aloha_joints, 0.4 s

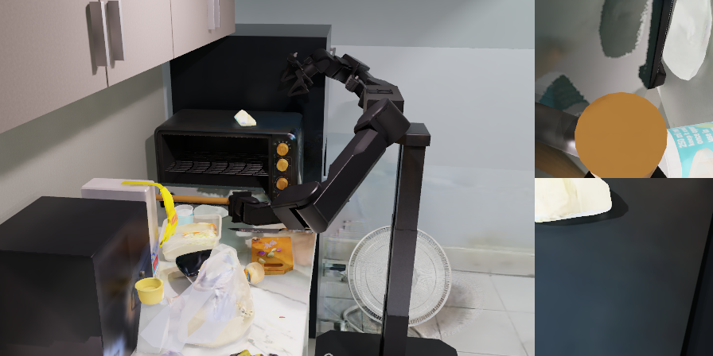R joints -106 77 75 -140 -76 -31 81, 341 -288 463, 77 2 -63, 35 -85 40, 99. L joints 47 -49 -81 89 -38 16 8, 485 131 140, 58 -80 -16, 1 21 -98, 22. Camera 134 1776 839, 13 -93 -34, -99 -14 0
[0.817, -0.856, -1.409, 1.545, -0.666, 0.278, 0.142, 0.22, -1.856, 1.342, 1.313, -2.451, -1.319, -0.548, 1.420, 0.99]

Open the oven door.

[0.762, -0.824, -1.419, 1.435, -0.683, 0.370, 0.179, 0.00, -1.856, 1.342, 1.313, -2.451, -1.319, -0.548, 1.420, 0.99]
